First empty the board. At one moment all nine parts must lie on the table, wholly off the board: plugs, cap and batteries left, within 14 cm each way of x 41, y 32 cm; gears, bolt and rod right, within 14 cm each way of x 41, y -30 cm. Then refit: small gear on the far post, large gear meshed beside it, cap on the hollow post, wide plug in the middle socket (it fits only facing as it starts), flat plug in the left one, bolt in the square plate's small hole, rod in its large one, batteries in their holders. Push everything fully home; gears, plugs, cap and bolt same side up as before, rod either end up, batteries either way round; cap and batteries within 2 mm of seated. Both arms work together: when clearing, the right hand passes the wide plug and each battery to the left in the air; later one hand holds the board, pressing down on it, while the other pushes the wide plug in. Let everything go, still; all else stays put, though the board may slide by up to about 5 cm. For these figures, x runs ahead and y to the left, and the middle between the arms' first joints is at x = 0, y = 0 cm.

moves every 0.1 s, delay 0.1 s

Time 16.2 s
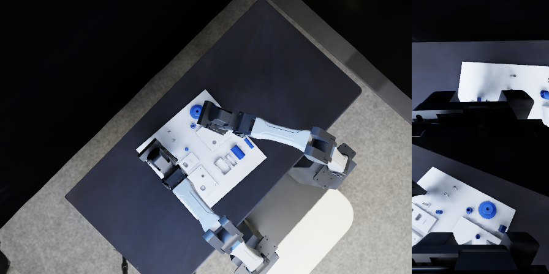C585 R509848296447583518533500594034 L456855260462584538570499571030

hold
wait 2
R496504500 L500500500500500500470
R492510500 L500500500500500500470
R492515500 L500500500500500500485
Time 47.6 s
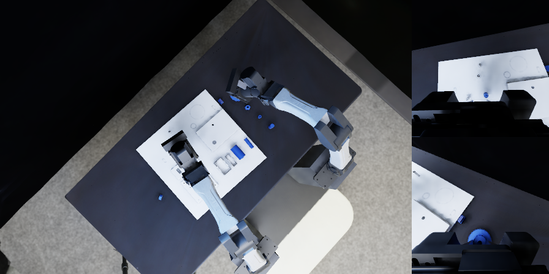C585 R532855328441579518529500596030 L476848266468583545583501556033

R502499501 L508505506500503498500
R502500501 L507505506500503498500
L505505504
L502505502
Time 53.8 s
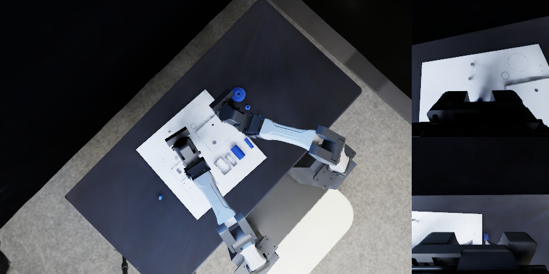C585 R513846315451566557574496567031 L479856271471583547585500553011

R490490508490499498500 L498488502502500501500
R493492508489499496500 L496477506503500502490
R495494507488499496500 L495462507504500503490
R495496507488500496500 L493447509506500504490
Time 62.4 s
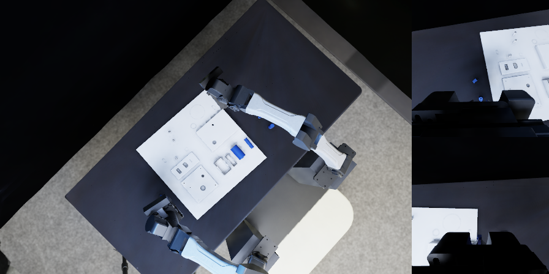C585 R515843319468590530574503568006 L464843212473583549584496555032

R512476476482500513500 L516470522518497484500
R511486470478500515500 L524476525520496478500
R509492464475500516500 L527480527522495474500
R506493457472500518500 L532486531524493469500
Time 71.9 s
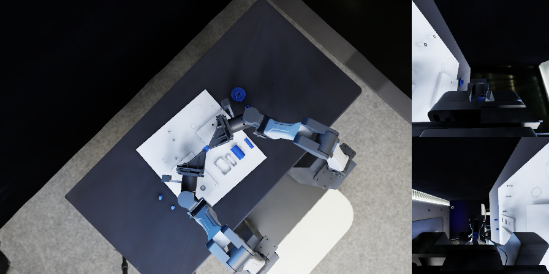C585 R503826270407504463504600499046 L497822267510501600499400501010

R522468503513504502500 L488484469496500510490
R523468505520507501500 L487488465493500514490
R522473506525509500500 L485491463490500518490
R521485507530512497500 L481496461487500523490
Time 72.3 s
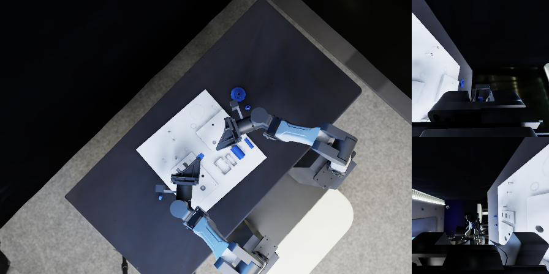C585 R512818268407513466510599510046 L492817257506513599503401513010

R519494508534515494500 L476495461486501528490
R518504508538517490500 L475500457483501531490
R517509506541517488500 L476507453480501532490
R517520507544518483500 L477516449477501533490
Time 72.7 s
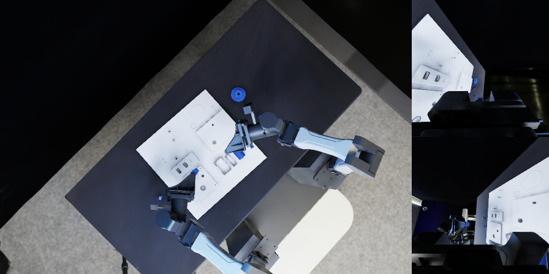C585 R520818266407534484526589537046 L487816242503537593516408536010

R518529509545520479500 L476521447474501533490
R520536511547521476500 L476526445471500533490
R522536514548522476500 L476529443468500532490
R522531517547523478500 L477532443466500530490
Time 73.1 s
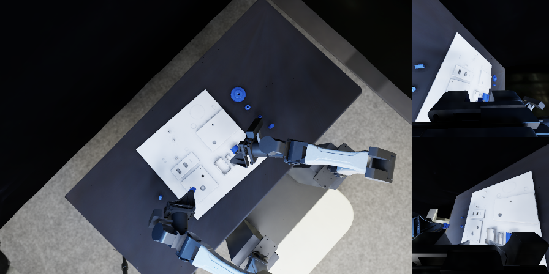C585 R526829260419557513551556565046 L485822226491561579537429559010

R522526519545523481500 L477533442465499528491
R519524521540521484500 L478535445466499525490
R517524520536520486500 L482540445467497521490
R513519518529516490500 L488547450469497516490
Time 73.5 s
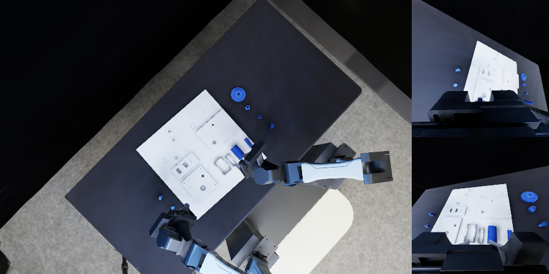C585 R533839259435559548567516572046 L479828212471576557553463576010

R508515514522513495500 L490548455471497514490
R504513512514510498500 L492545463475497511490
R503514509508507500500 L495542469479498509490
R503512507504505500500 L498540477486499505490
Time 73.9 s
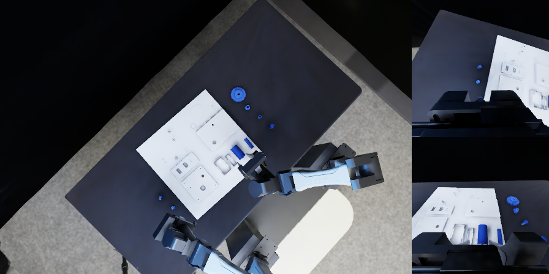C585 R535843261442552562573501568046 L474838201456581538554491583010

R503510505503503499500 L501539481490500502490
R502508503502502499500 L503538486493500499491
R501507502 L505539489495500497490
R502508502 L507540491496500495490
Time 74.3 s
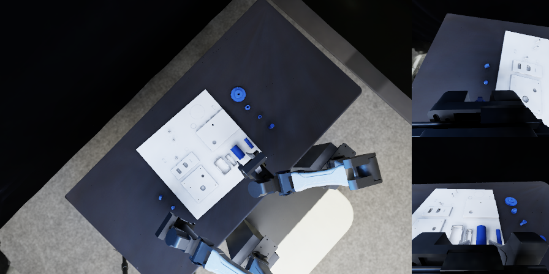C585 R535843262442551564574500567046 L472844199449579534555499583010

R502508502 L510542491496500493490
R502507501 L511536490496500492490
R501504501 L511529491496499493491
L510525492497499494490
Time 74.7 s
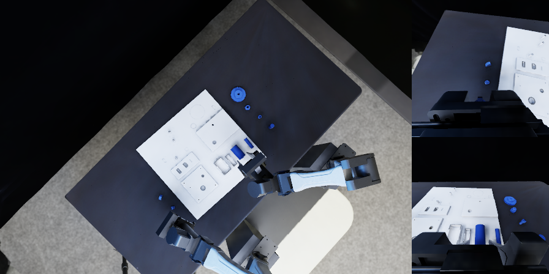C585 R536845262444551565575498566046 L472848198450580534556500583010

L509524492497499494491
L510524492497499493491
L510523492497499493490
L508520492498499494490
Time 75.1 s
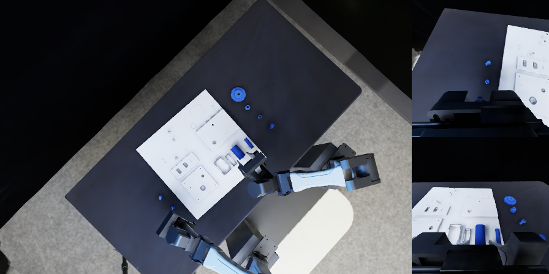C585 R536845262444551565575499566046 L473851197452582532555499583010

L504511495499500497491
L501504498
hold
hold
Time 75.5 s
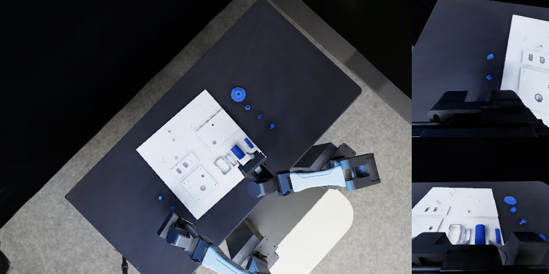C585 R536845262444551565575499566046 L474854196454583531555499584010

hold
R500506504500500499500 L500503501
R500512508500500498500 L501505501
R500521510501500496500 L502507500
R501527513501499495500 L502507500
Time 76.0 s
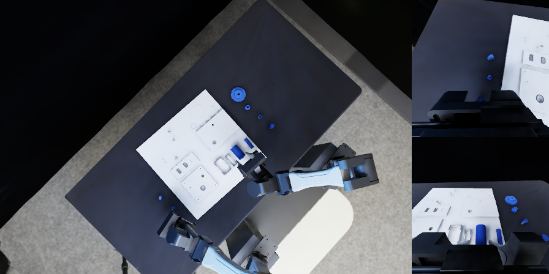C585 R535848264444550566576499565046 L474855196454583531555499584010

R498524509500499497500 L501505501
R496518506499498499500 L501502501
R495509502 L501501500500500499521
R497504501 L501501500500500499521
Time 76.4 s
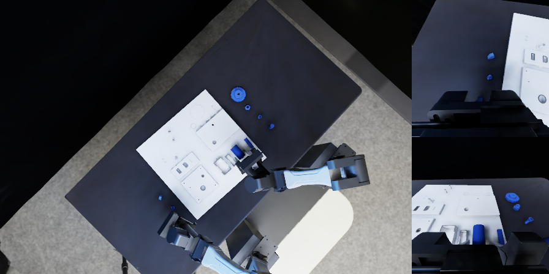C585 R534854266444550566576500565046 L474856196454583531555499584011

R499502501 L501501500500500499519
hold
hold
hold
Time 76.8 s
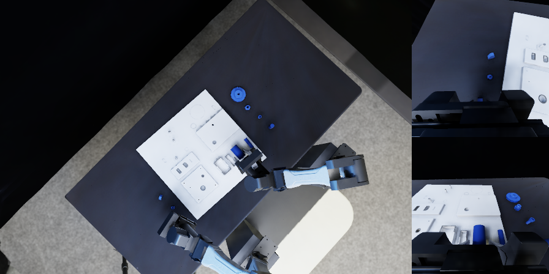C585 R534855266444550566576499565046 L474856196454583531555499584031

hold
L495487503501500503500
L489474506503500506500
L483451509504500509500
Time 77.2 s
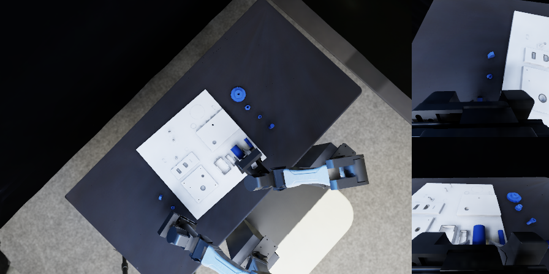C585 R534855266444551565575499566046 L475857195456584530555499584031

L476429512506500512500
L483428513506503512500
L498442510504506508500
L519469514503516503524
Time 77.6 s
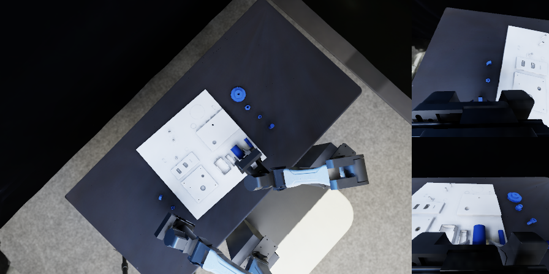C585 R533855266444551565575499566046 L473842196453582532556499583031

L527485522503525502524
L528488540507538506512
L533492553510548507500
L538493566514559507500
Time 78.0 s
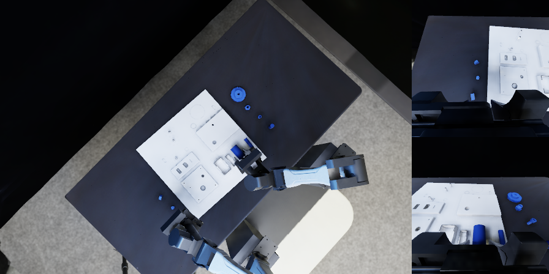C585 R533855266444551565575499566046 L481840204465581547577497563055

L540490574518566508500
L544490578521571506500
L543485581524573505500
L541477576527568504500
